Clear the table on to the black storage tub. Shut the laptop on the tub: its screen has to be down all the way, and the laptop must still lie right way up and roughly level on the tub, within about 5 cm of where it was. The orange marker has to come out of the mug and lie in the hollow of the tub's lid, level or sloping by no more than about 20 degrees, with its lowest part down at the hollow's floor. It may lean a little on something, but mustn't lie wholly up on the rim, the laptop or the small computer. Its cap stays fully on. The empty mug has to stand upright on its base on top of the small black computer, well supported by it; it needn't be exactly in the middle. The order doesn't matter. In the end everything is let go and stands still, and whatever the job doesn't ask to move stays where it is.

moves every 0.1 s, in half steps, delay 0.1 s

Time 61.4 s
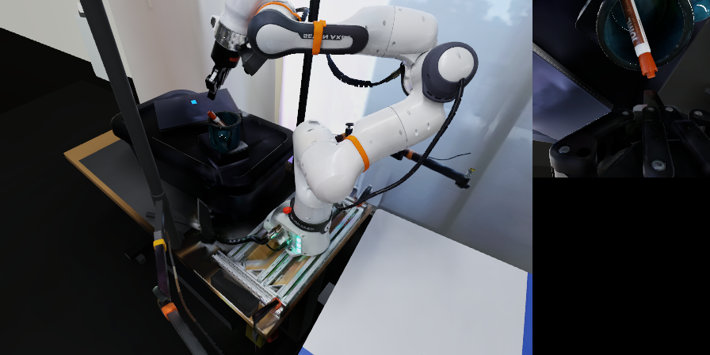C544 R456620461463593504468491406000e596584427

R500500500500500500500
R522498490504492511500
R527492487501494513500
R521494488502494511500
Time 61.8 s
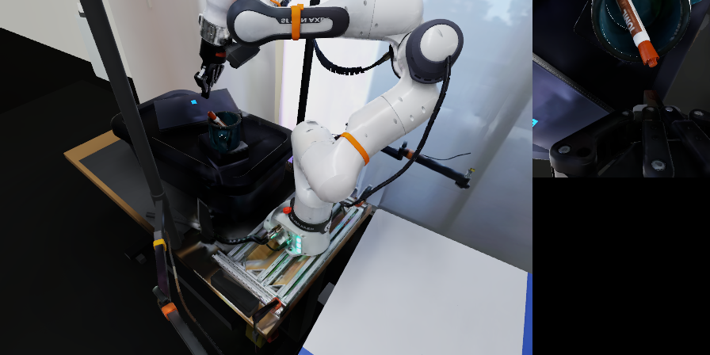C544 R453620463469595502463490408000e588575428

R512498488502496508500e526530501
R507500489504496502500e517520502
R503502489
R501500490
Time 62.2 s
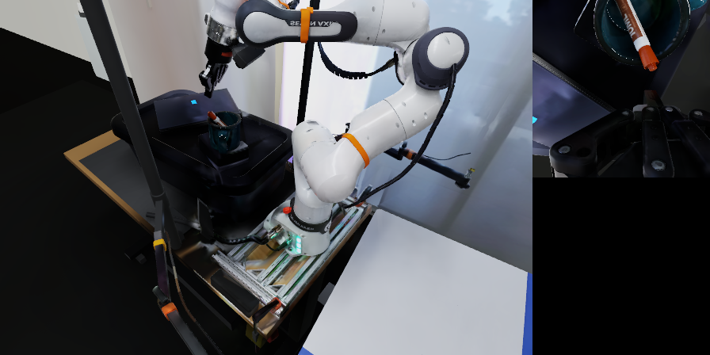C544 R455620463466594502464489407000e591579428

R500500493
hold
hold
hold
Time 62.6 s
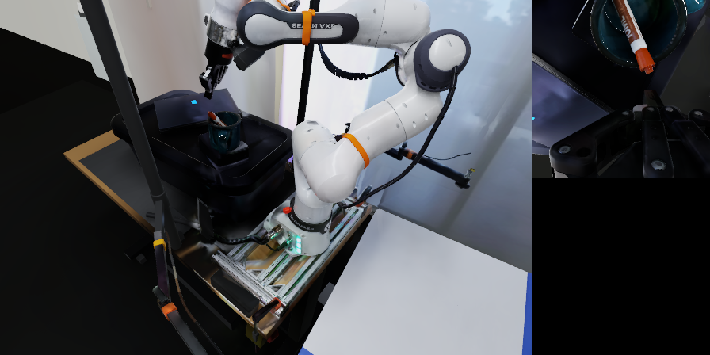C544 R455620461466594503465490407000e592580428

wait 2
R503500501500498500500e502500496
R513502499502490499500e506498483
R527504498505480497500e511496463
R542506496509468495500e516492440
R556510493508458493500e516488416
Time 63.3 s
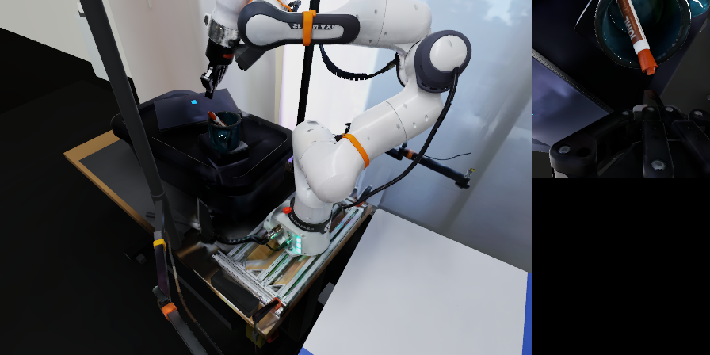C544 R456620462466594503468492406000e592580428

R565512488507454491500e515484403
R564514486507452491500e507482398
R555516484507454491500e502480404
R545516485505460492500e495480420
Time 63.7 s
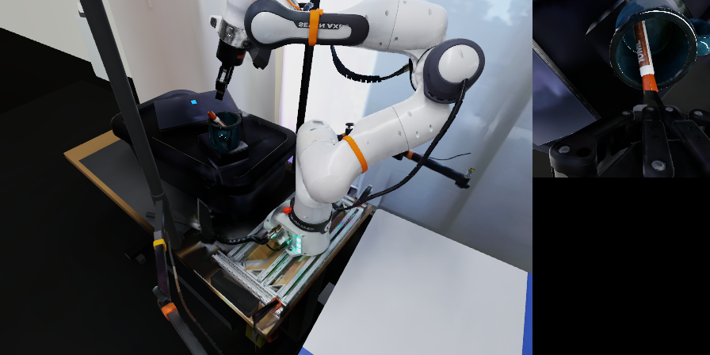C544 R463621461467595502489498401000e595579417

R531514486500472493500e491480441
R517510490499482494500e488482463
R508506493497490495500
R503504494495494496500
